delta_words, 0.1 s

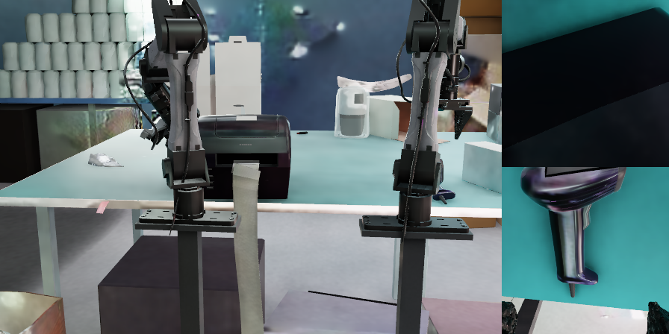R 472 218 1375, -1 100 -1, 100 1 0, 72. L -145 255 1444, 47 81 34, 9 -43 90, 94. Camera 369, 0 21 98, 100 1 0

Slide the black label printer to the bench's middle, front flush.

R open 1 L right 40 up 11 near 12 cw 4 tipright 5
